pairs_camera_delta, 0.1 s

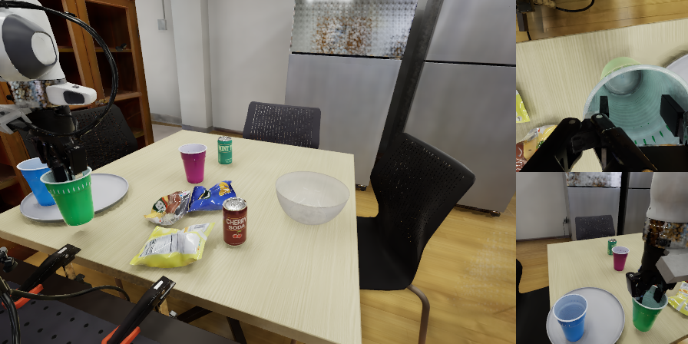R -419 21 566, -4 90 43, -91 -21 37, 53. Camera 420, 4 -90 -43

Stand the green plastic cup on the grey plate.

position x=-1 y=-3 z=+2 rotation rx=+0.2 ry=+0.1 rz=+0.0 grip=+1
